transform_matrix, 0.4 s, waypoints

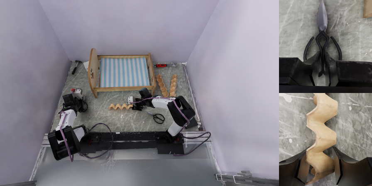R 240 -35 23, 6 71 -70, 98 9 18, 42. L 231 369 34, 66 4 -75, 8 -100 1, 10. Camera -193 -20 974, 51 -5 -86, 0 -100 6
right matrix: -0.195 0.979 0.060 0.240 0.695 0.094 0.713 -0.035 0.692 0.181 -0.698 0.023; gripper: 0.042
left matrix: 0.745 0.079 0.663 0.231 0.066 -0.997 0.044 0.369 0.664 0.011 -0.747 0.034; gripper: 0.010

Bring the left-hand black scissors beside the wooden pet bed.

right matrix: -0.196 0.979 0.062 0.240 0.695 0.094 0.713 -0.035 0.692 0.182 -0.699 0.023; gripper: 0.040
left matrix: 0.720 0.071 0.690 0.237 0.054 -0.997 0.046 0.371 0.691 0.004 -0.722 0.040; gripper: 0.004
